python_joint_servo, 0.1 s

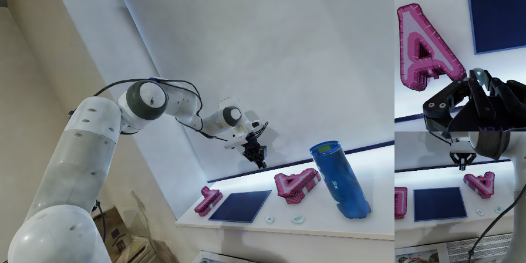R joints 4 42 3 -83 -5 124 12, 719 68 125, -1 -4 -100, 8 100 -4, 19. Camera 39 -464 421, 63 78 -2, 69 -57 -45
arm.servo_j([0.071, 0.728, 0.045, -1.444, -0.085, 2.170, 0.211])
arm.gripper.move(0.019)

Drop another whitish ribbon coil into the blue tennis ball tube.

arm.servo_j([0.005, 0.601, 0.036, -1.583, -0.073, 2.189, 0.135])
arm.gripper.move(0.000)
